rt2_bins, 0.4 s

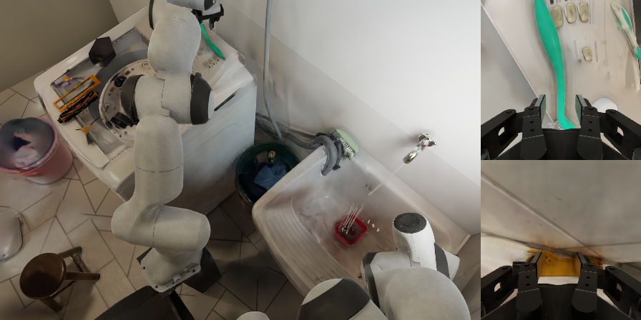R 502 -374 340, 13 -56 -82, -97 -23 0, 42. L 558 760 528, 7 22 -97, -94 35 1, 38. Camera 28 -81 1300, 30 35 -89, 76 -65 0

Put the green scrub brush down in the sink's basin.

0 128 128 128 128 128 128 130 130 134 108 128 128 128 141
